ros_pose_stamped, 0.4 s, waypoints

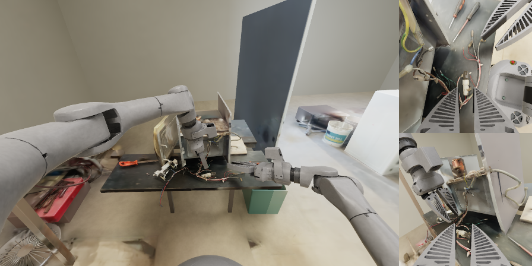R 456 -94 115, 51 82 -26, 75 -57 -32, 33. L 485 34 97, 12 -24 -96, -97 -25 -6, 32. Base. Camera -118 26 615, 87 4 -50, 4 -100 -2
right_pose: {position: {x: 0.4561, y: -0.0936, z: 0.1148}, orientation: {x: -0.750, y: -0.262, z: -0.473, w: 0.381}}
right_gripper: {position: 0.0327}
left_pose: {position: {x: 0.4852, y: 0.0337, z: 0.0968}, orientation: {x: 0.780, y: -0.611, z: 0.120, w: 0.059}}
left_gripper: {position: 0.0316}
base: {forward: 0.0000, left: 0.0000, turn_left: 0.000}

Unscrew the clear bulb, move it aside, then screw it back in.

finished: true
